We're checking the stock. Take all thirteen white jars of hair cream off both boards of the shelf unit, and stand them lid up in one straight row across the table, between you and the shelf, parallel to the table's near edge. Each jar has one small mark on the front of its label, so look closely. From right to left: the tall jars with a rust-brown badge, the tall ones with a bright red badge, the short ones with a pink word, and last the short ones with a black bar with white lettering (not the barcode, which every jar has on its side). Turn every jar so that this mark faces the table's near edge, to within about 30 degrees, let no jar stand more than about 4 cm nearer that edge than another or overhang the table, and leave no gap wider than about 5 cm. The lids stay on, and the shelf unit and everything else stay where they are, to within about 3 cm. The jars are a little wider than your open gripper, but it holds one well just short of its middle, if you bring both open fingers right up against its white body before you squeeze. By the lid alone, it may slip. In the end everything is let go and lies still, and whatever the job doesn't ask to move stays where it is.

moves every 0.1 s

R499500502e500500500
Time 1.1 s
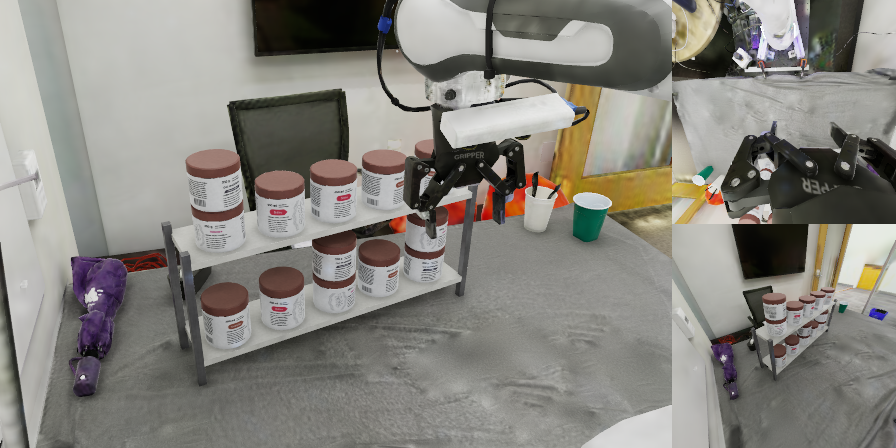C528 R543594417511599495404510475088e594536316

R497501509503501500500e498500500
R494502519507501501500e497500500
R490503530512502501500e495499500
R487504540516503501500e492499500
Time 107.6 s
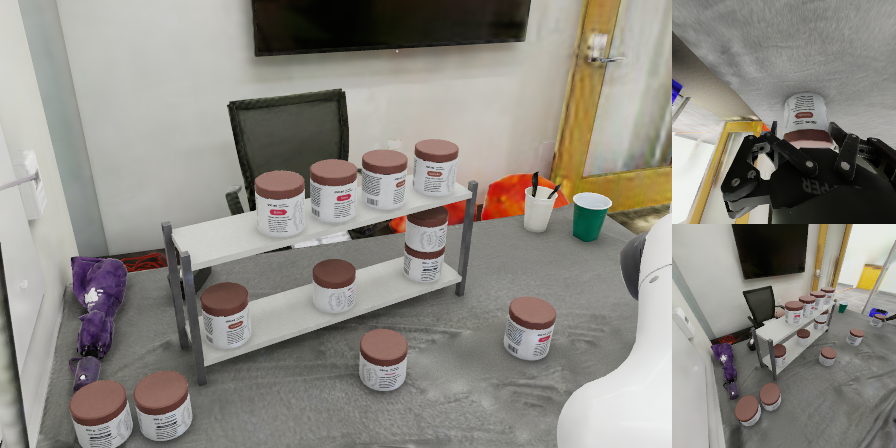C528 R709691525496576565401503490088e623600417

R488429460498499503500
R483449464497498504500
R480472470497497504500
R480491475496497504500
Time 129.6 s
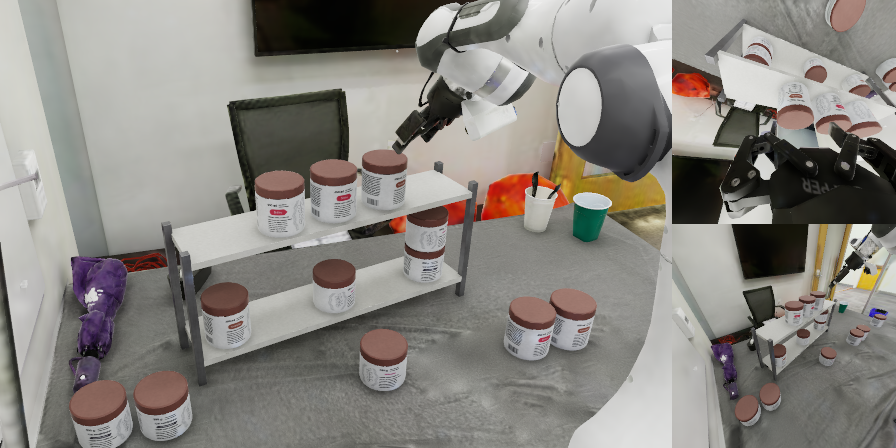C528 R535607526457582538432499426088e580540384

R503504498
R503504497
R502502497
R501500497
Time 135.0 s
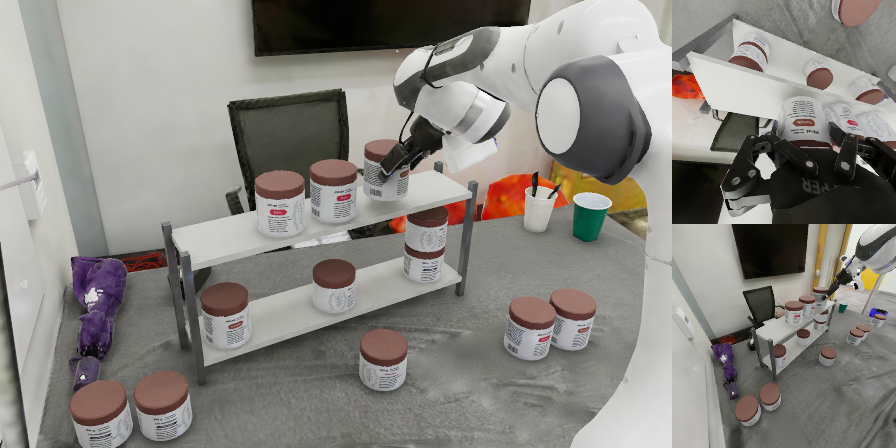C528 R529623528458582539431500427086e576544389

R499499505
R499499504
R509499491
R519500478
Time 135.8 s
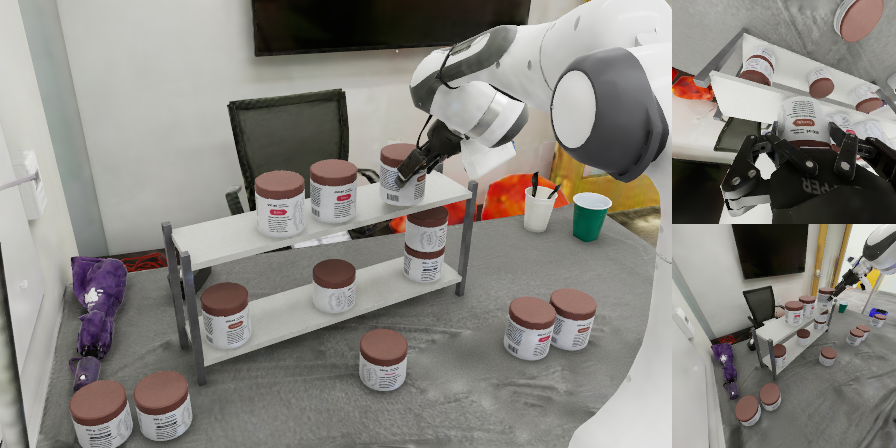C528 R539623523459582540432502427086e579541385

R534498446
R537501448499502502490
R537503452499503502490
R540507459499504502490
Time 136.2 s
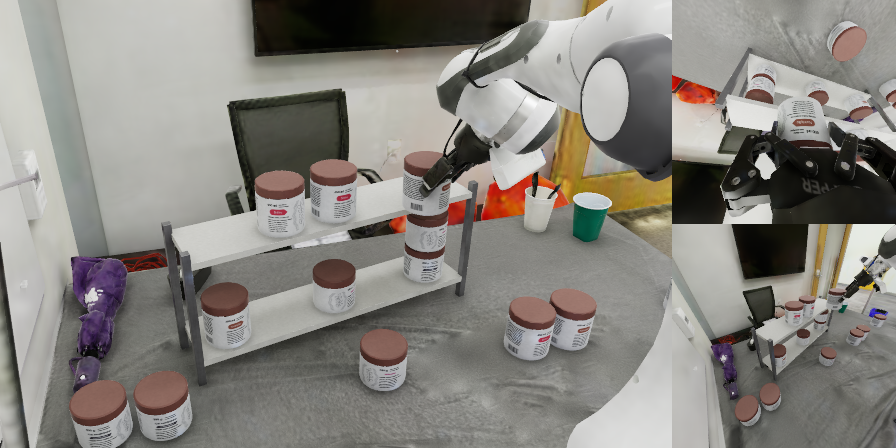C528 R550624514460583540431501428086e582537376

R542510465500504502490
R540511470500505502490
R541513477500505502490
R541514483500506502490
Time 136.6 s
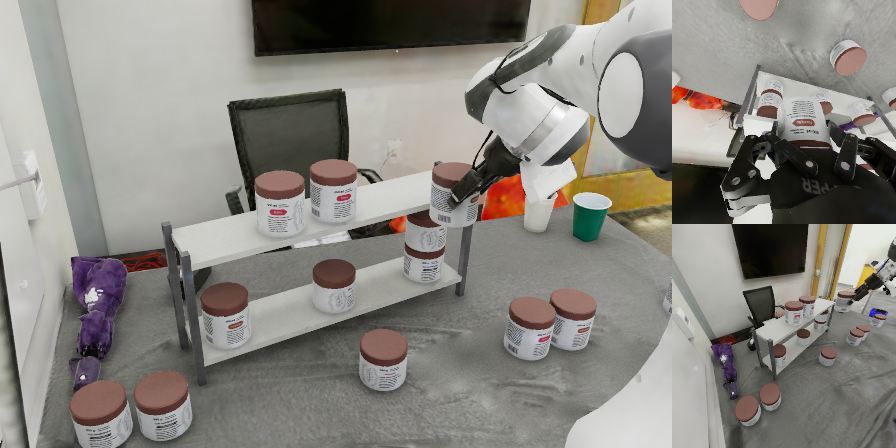C528 R563628510462583541428501431086e585535373

R538514487500506503490
R539515491501506503490
R539517494501507503490
R537519497500507502490
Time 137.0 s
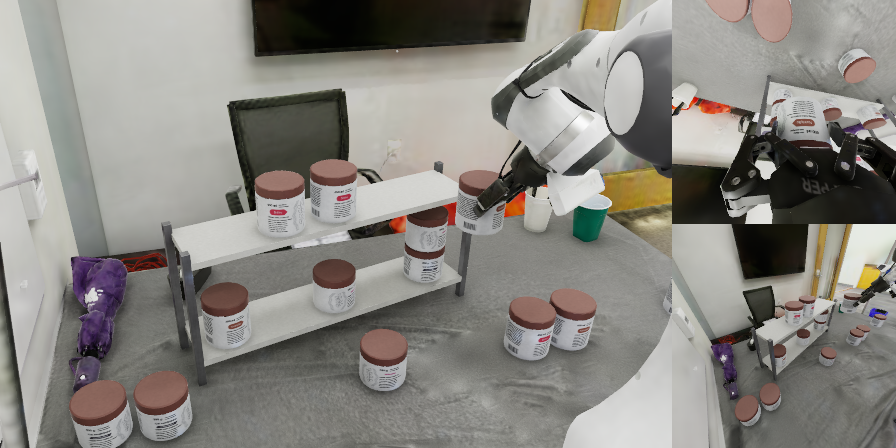C528 R576633510464582544424501435086e587536374

R538521498500507502490
R538521500500507502490
R537519501500506502490
R538518503500506502490
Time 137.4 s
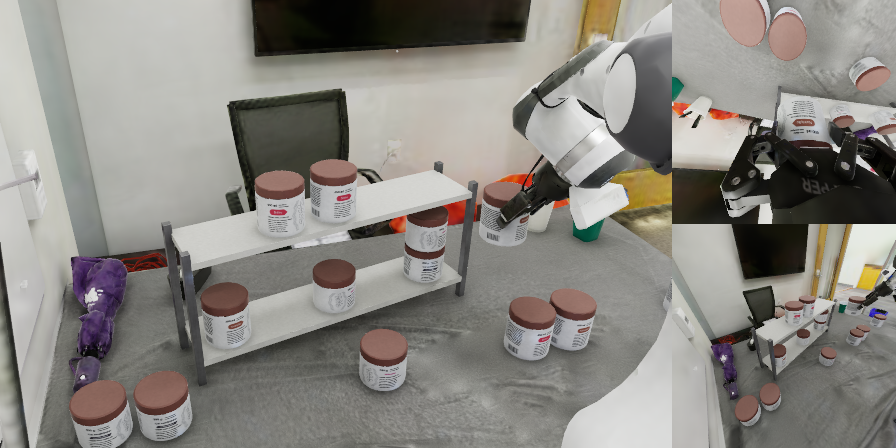C528 R589639511467583545420501440086e589537378

R539517506501507503490
R537516507501507503490
R538517508501507503490
R539517508501506502490
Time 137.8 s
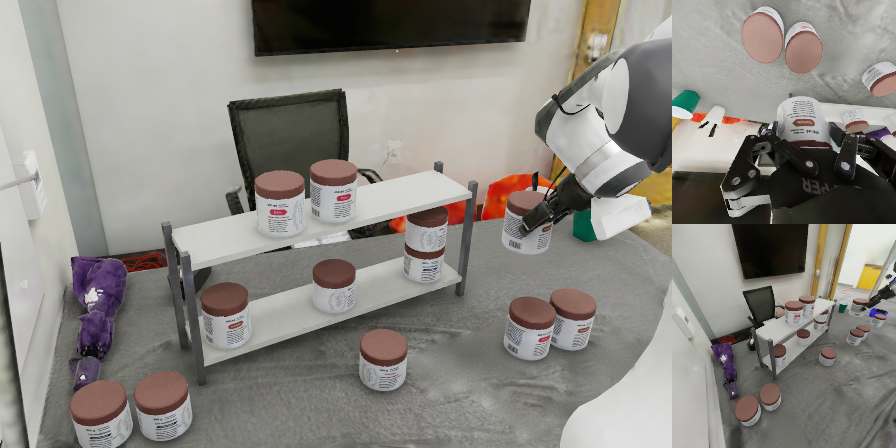C528 R601645513470583547416501445086e591539382

R538517508501506502490
R539517509501507502490
R539517509501507502490
R537516509501507503490
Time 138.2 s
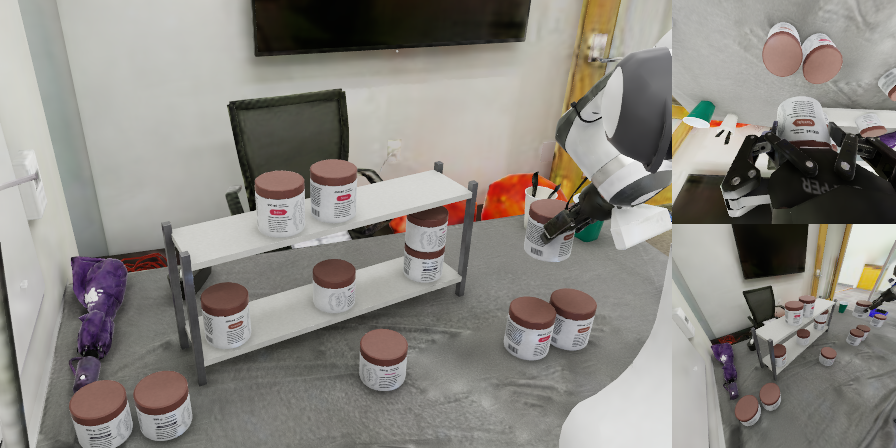C528 R614651515473583549413501450086e594543388

R538517509501507503490
R539517510501507503490
R538516509501506502490
R539517510502506502490
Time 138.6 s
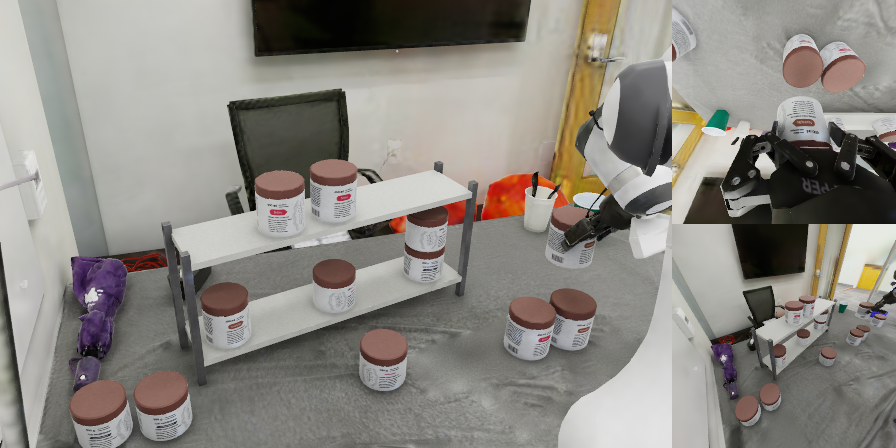C528 R627656518477583550410502456086e597547393

R539517510502506503490
R537516510502506503490
R538517510501506503490
R539517510501507503490
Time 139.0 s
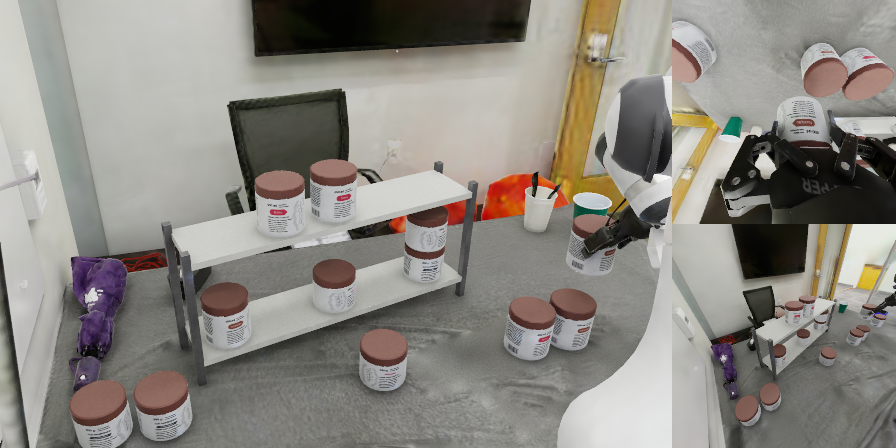C528 R640662520480583552408502461086e601552399

R537516510501506503490
R538516510501506504490
R538517511502506504490
R536516511502506504490
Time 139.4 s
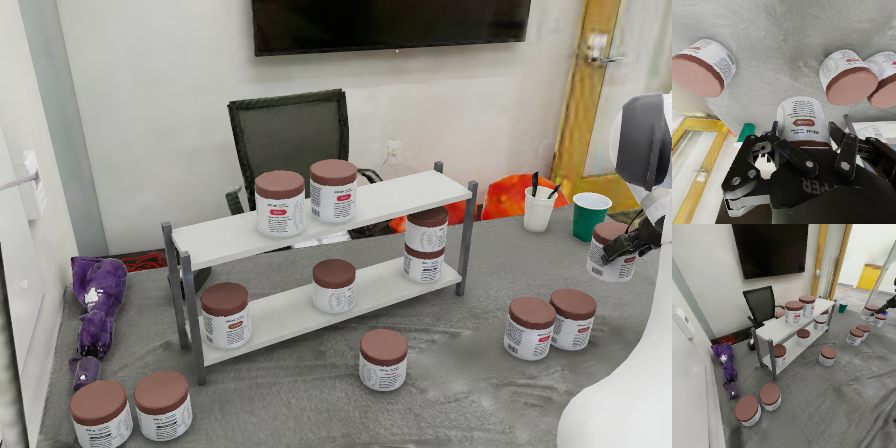C528 R652668523484583553405503468086e606558404

R537517510502506504490
R537518510501506504490
R535518509501505504490
R534521508501506505490
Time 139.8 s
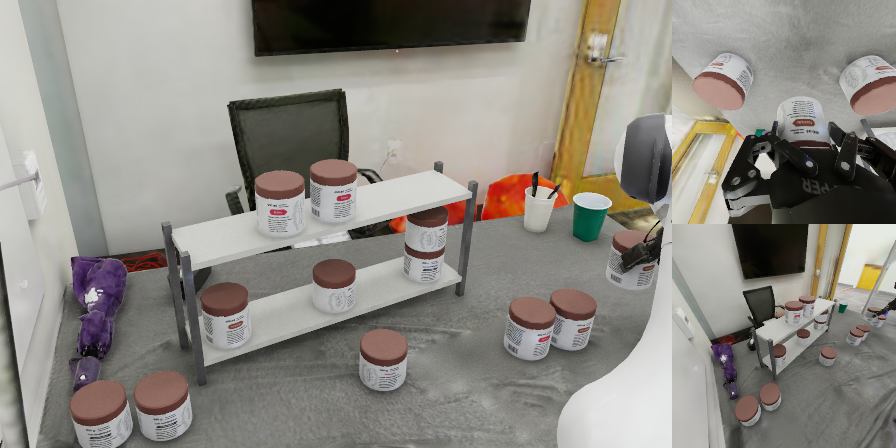C528 R665674524488583554404504472086e610565408

R534525506502506505490
R531526505502506505490
R526531500502505505490
R521535496502503504490
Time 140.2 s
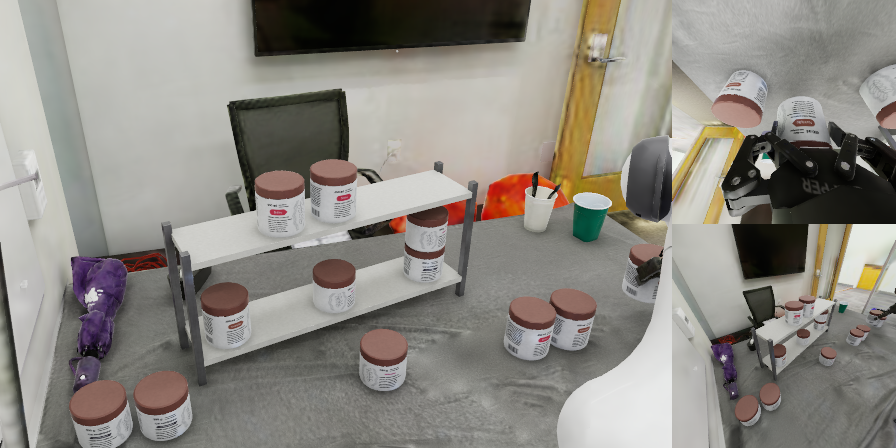C528 R675683524490583554403503478086e615573411

R516535495502502504490
R510535494502502504490
R505535495503501504490
R501529498503501503490
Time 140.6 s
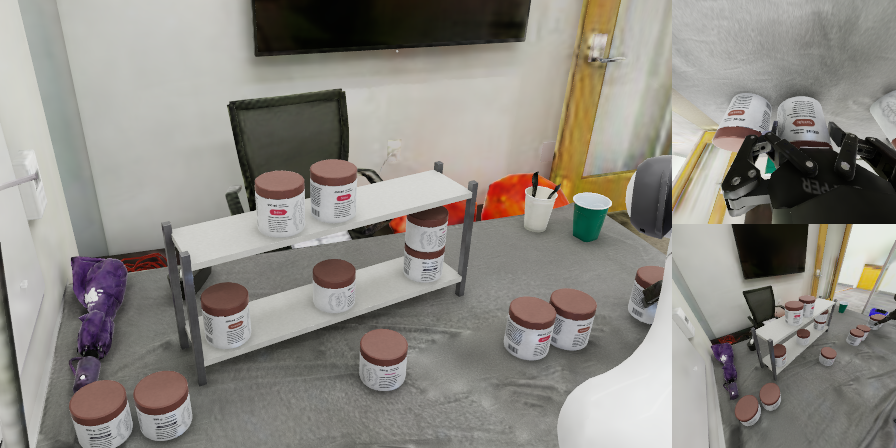C528 R679695521489584554402501478086e619580413

R499523501503501502490
R499515503503502502490
R498508505503502502490
R498505503503501502490
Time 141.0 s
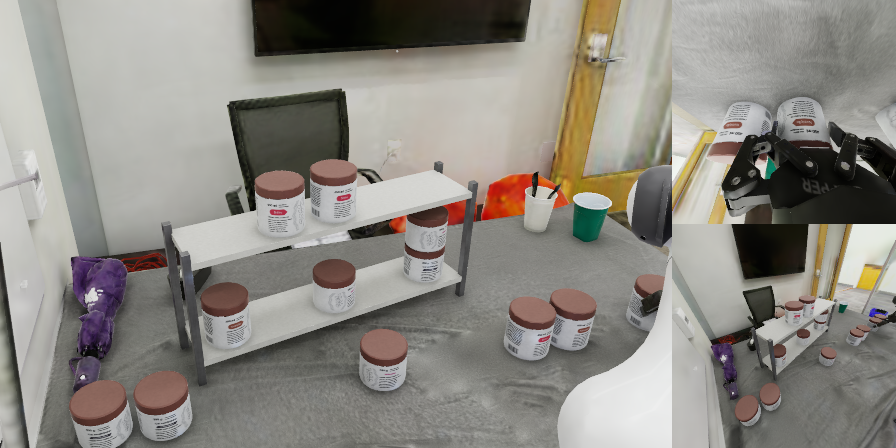C528 R679700521489583554402501478086e621583414

R497505501502501502490
R497505500502501502490
R497505499502502502490
R497505499502502502514
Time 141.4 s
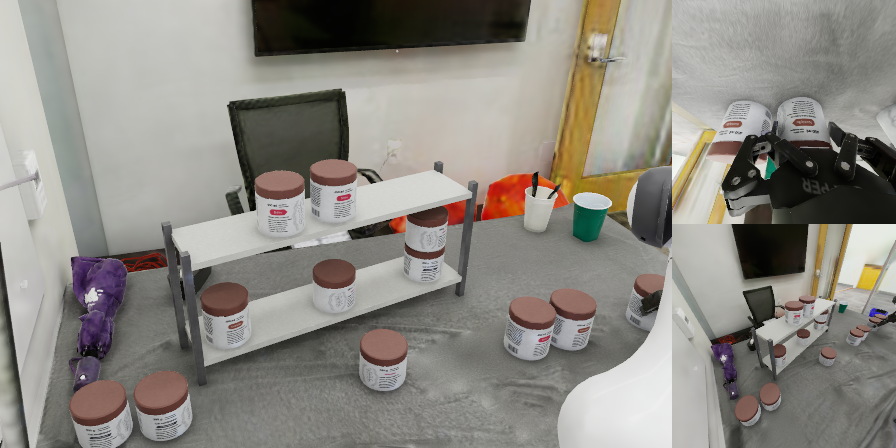C528 R680700521489583555402501478086e621584414

R497505499502502502500
R497505498
R497505497
R498505496
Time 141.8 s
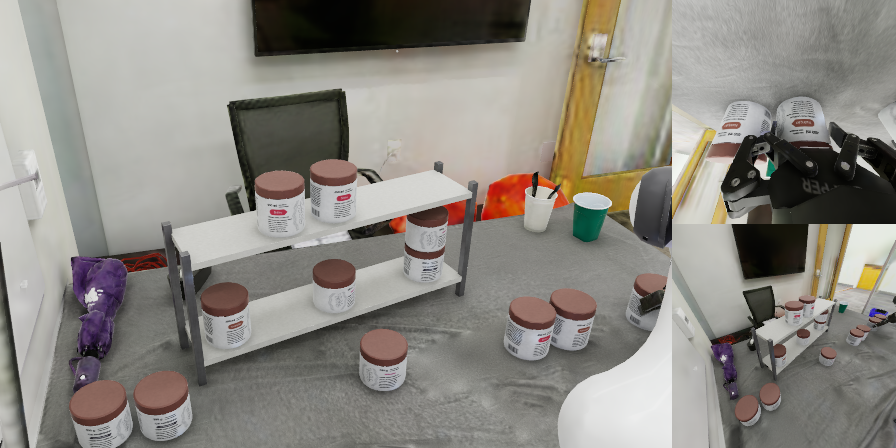C528 R679700522488581557402500480088e622584414

R498504496
R498503497
R498501497
R499500498
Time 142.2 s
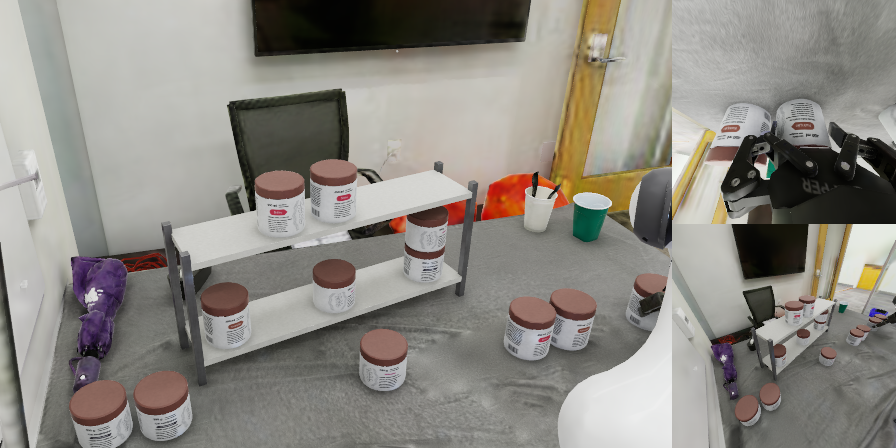C528 R679701522488581557402500480088e622584414

R499500498
R499496493
R500493488
R502484482
R503474477
R503454473
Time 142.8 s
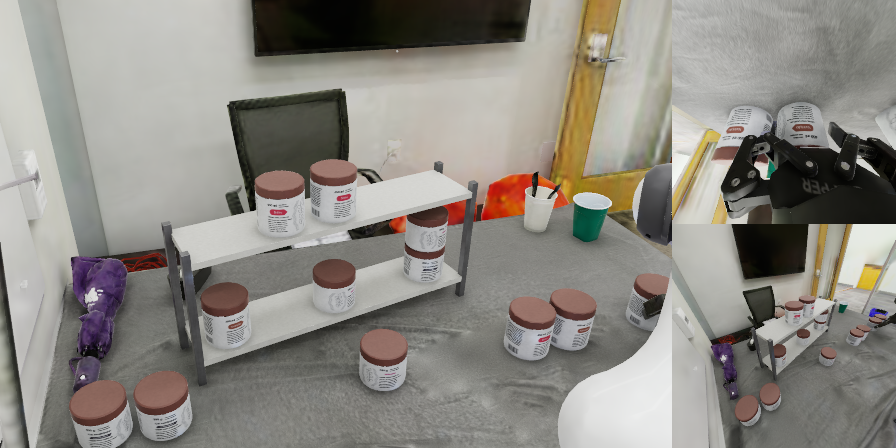C528 R681699519489582557402501480088e622581412

R502439469
R500429466
R497425463
R493446468497497502500
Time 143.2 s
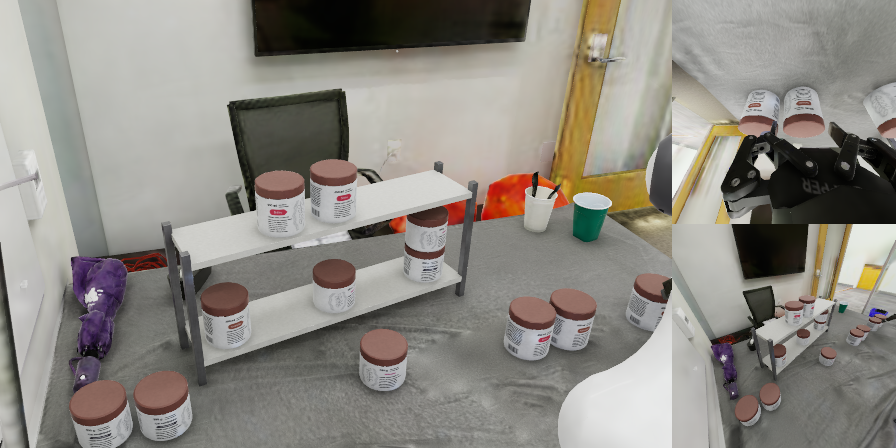C528 R684681513491580559402503481088e620569406

R490468474497498503500
R489487480496499503500
R489498485496499503500
R491500488496499503500
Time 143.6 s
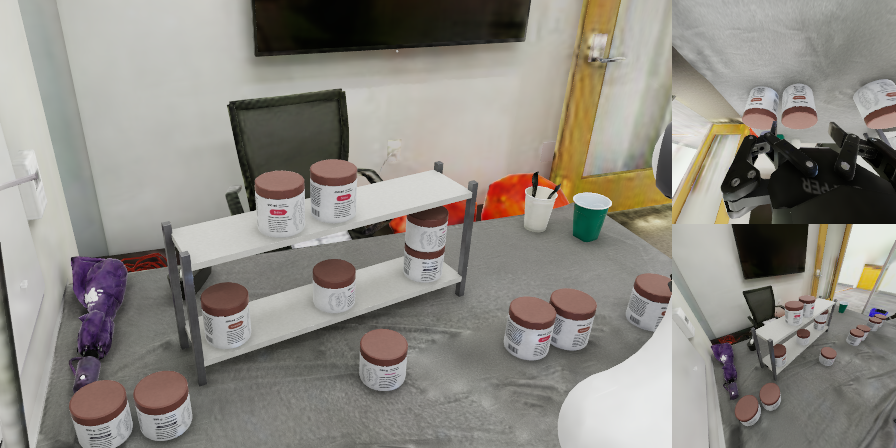C528 R683676510490580559402502480088e619563403

R493498491496499502500
R495495493497499502500
R497494496
R499495498
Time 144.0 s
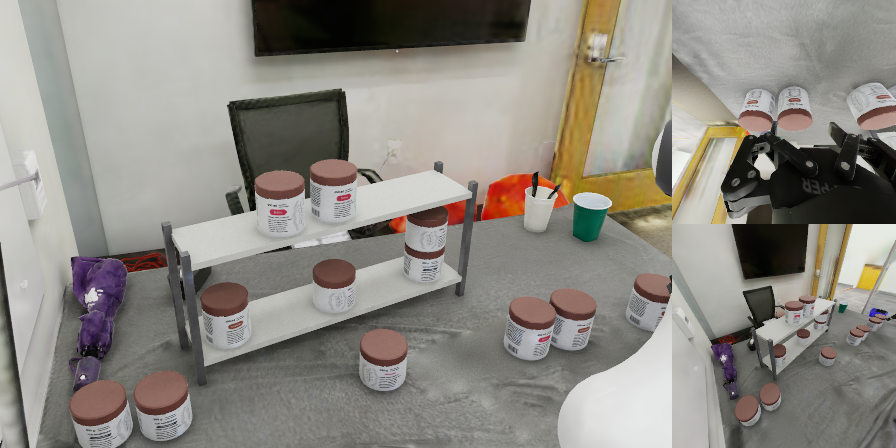C528 R682676508488582556402500479088e618562402

R500498499
hold
hold
R500502501
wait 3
R502501501
R502501501
R502501501
R501501501e500501501
R499501501499501500500e499501501
R497502501498501499500e498500501
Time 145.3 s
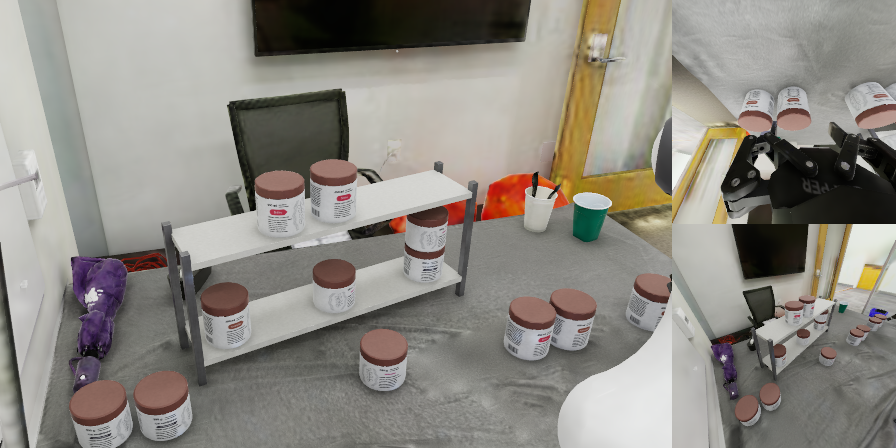C528 R681675507488582556402500479088e617562402

R494502502496502499500e496499501
R491502502495503498500e494498501
R488501504494504497500e491496501
R485499505493505496500e489495501
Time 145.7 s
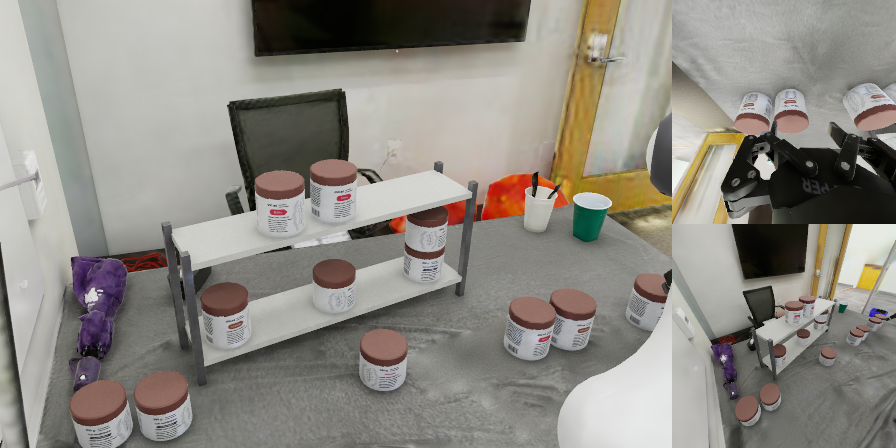C528 R679676508489586551402499481088e616561402

R482497505493506495500e488493500
R479495506493506495500e486491498
R476492507494506494500e485489497
R474488509495507493500e485488496
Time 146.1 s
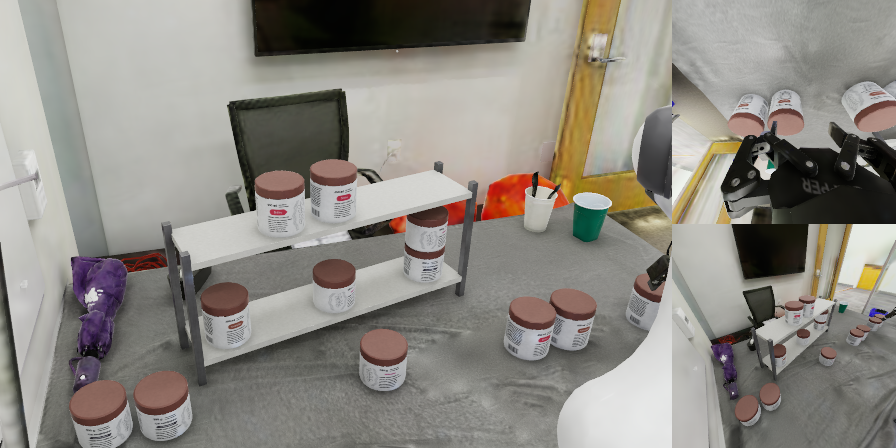C528 R673676510496590543401503486088e612561404

R472486511496507492500e484487495
R468483514498507492500e483486494
R464481517500506492500e483486493
R459479519502506492500e482486493
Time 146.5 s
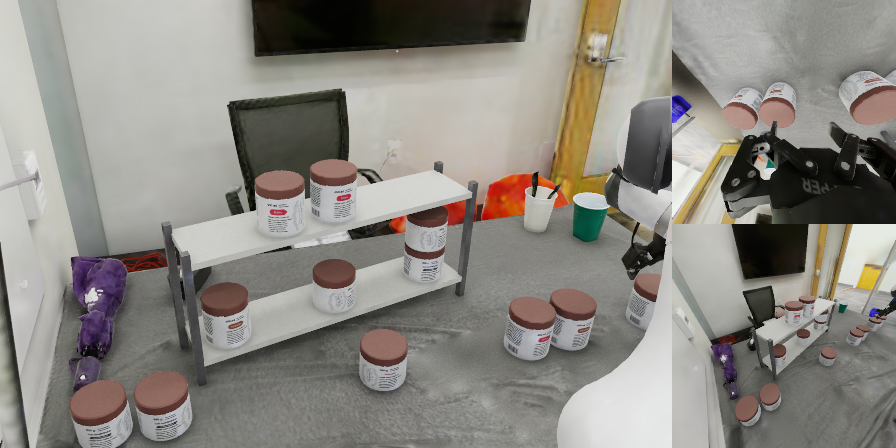C528 R664672516507592539401511491088e607558403

R454477522505505492500e482486492
R449475523507504493500e482485491
R443473524508503494500e482485491
R437472524510502496500e482485490
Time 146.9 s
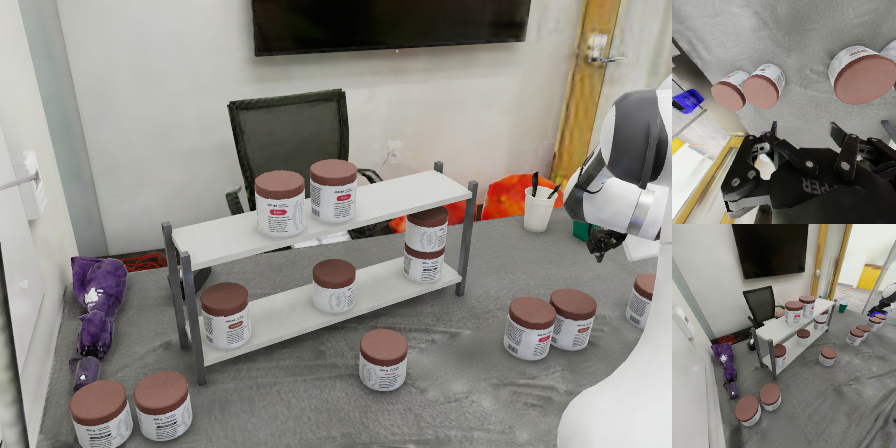C528 R649666525516589543402520496088e601556403

R432471523511501497500e483486489
R426471521513500499500e483486489
R422472518513498501500e484486489
R418473515513497503500e485487488
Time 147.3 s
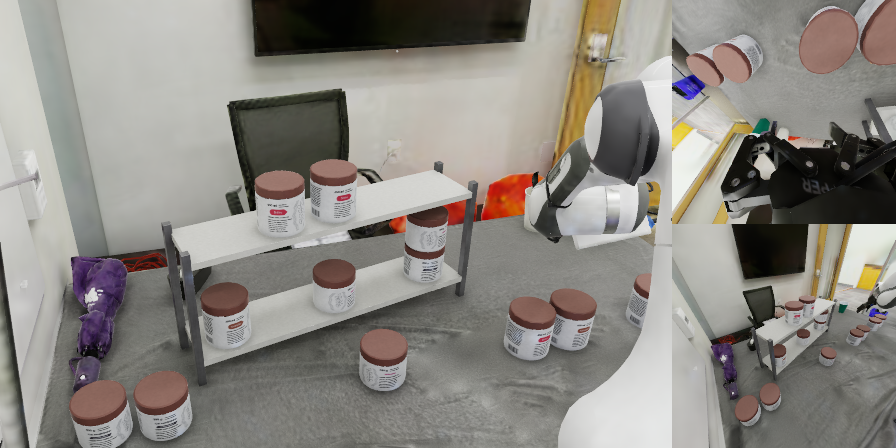C528 R627659533518583553403523497088e596553401

R415474511513496505500e486487488
R414476506512495507500e486488488
R413477501511494508500e487488488
R414479496510493509500e488488488
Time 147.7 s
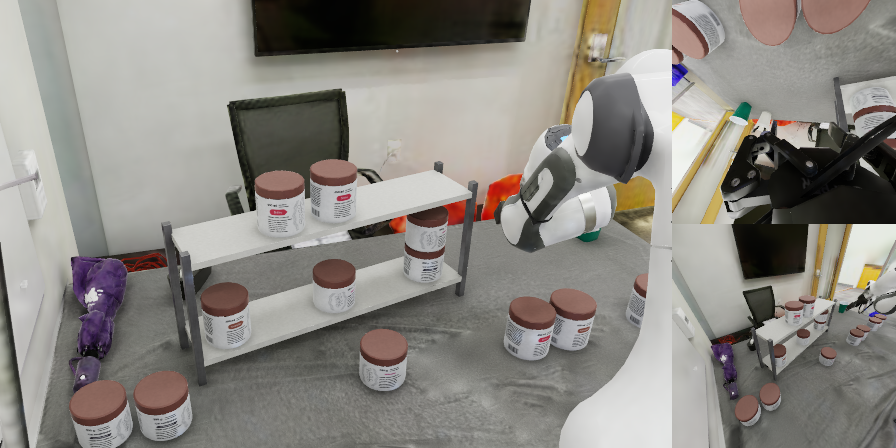C528 R604654536511578562402519495088e592551400

R417480491509493509500e489489488
R422482487508492510500e491489488
R428484484506493510500e492490488
R434486482505493510500e493491489
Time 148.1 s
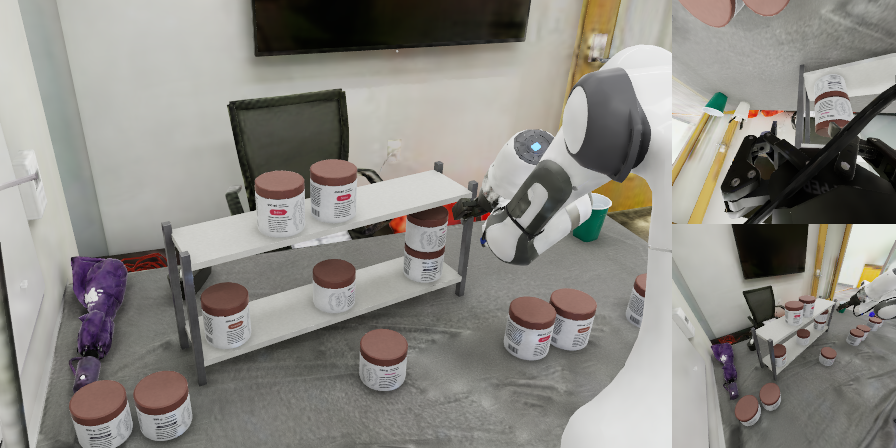C528 R577650534498573569401510487088e588549397

R440487482504493509500e494491489
R448488482503494509500e496492490
R458489483502495508500e497493491
R467490485502496506500e499494492
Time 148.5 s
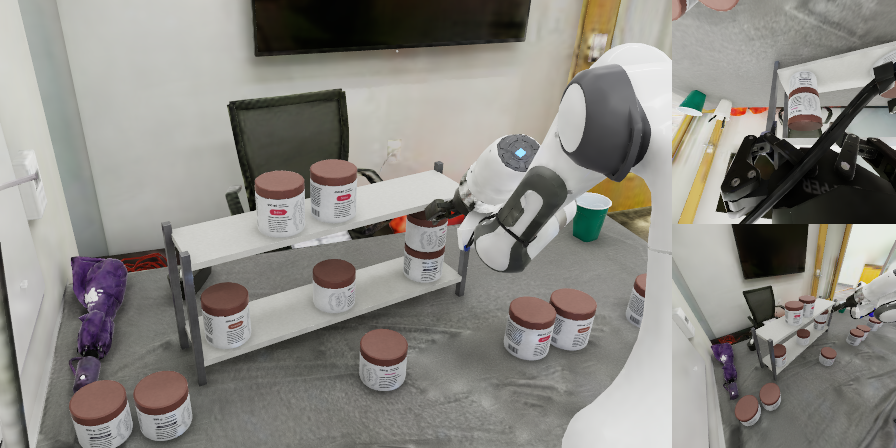C528 R561648530489571570402503481088e586548396

R478490488502497504500e500494493
R488491492501498503500e501495494
R495491495
R498492497
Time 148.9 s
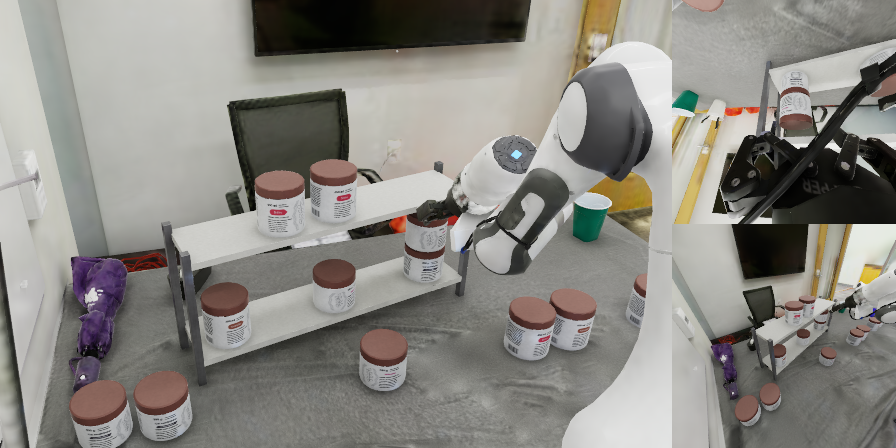C528 R558648528487571570402501480088e585547395

R498492497
R498492497
R499493497
R500495497
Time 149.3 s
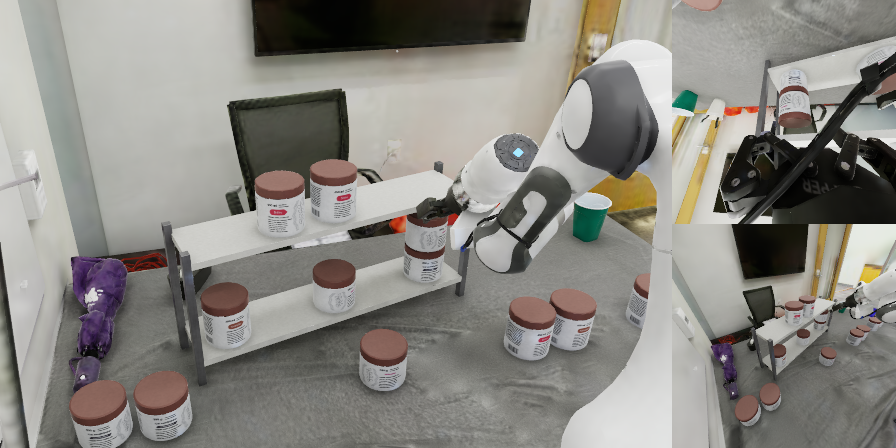C528 R557646528486570570402500480088e586547395

R500498498
hold
hold
hold
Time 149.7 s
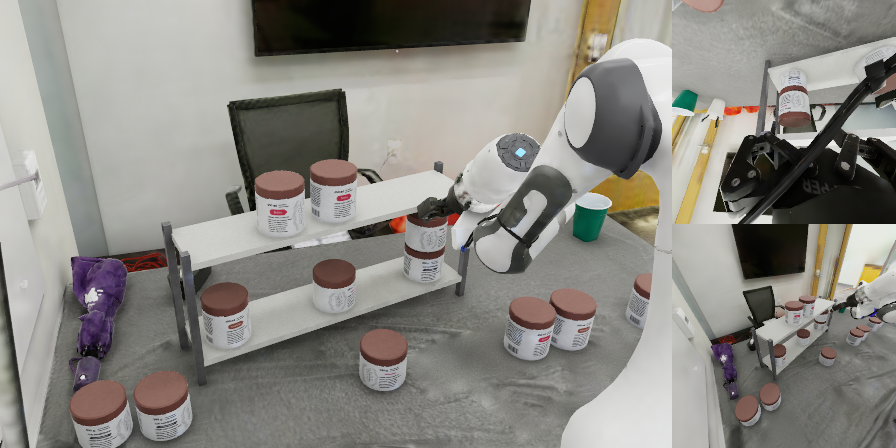C528 R557646527485570570402500479088e586546394

hold
hold
hold
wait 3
R498513509501500500492
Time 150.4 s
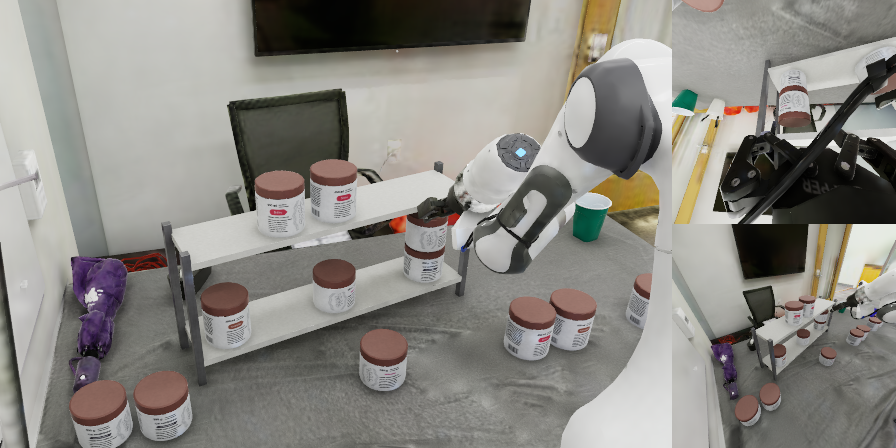C528 R557646527485570570402500479088e586547394

R496526517501500500492
R496531519500500500494
R494538526500500500506
R494540532501500500506
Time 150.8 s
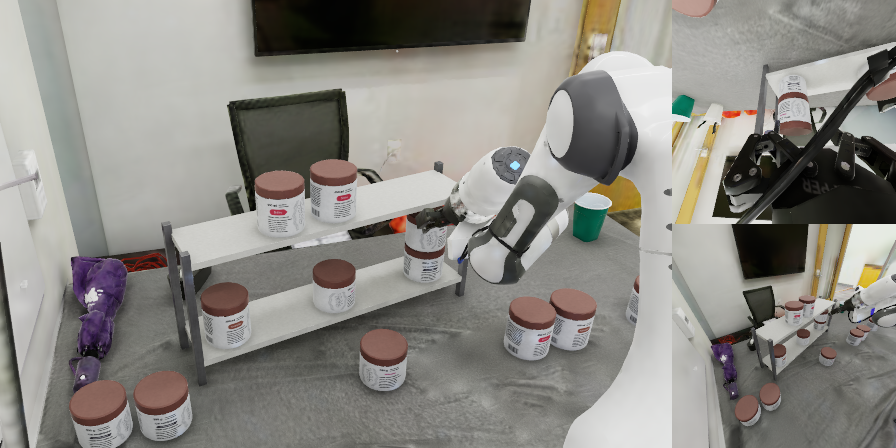C528 R556654529485571569402499480083e583551399

R496535532502500499506
R494536535
R493538537
R493532535
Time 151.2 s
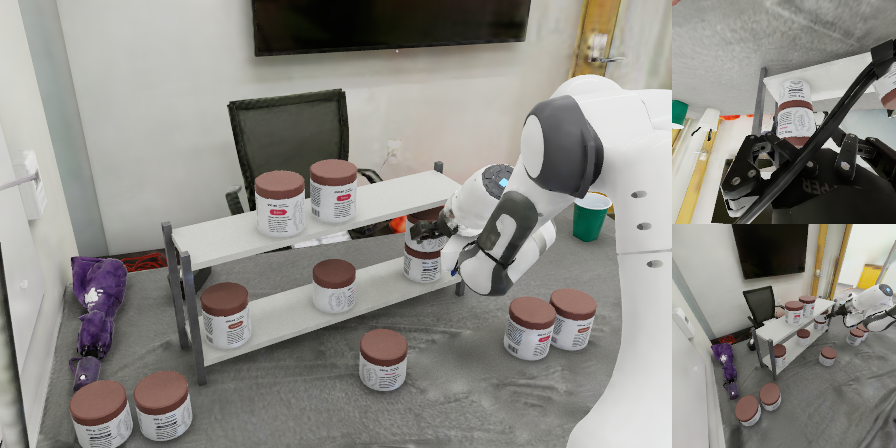C528 R555664535486571569402499481086e580558407

R493526538
R493520539
R494513534
R495510531
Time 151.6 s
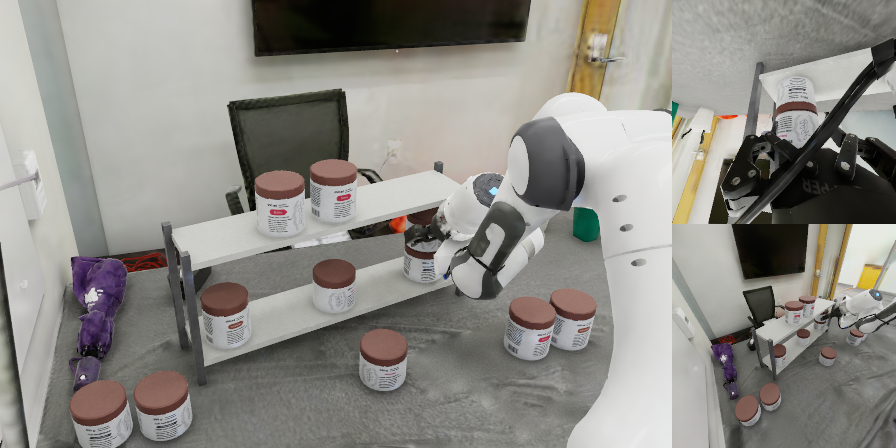C528 R553669542485569570402499480086e579566412

R497509530
R499507524
R500506519
R501506513
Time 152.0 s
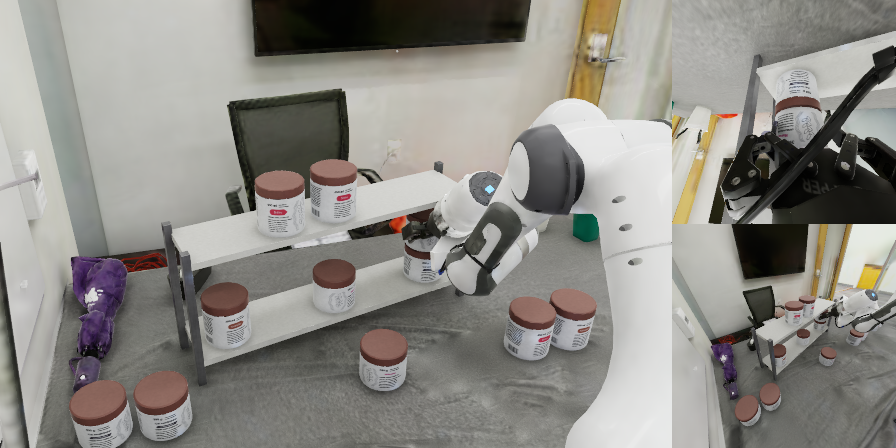C528 R553669547485569571402499480086e580569414

R500506510
R500506508
R500506508
R500505507499499499460
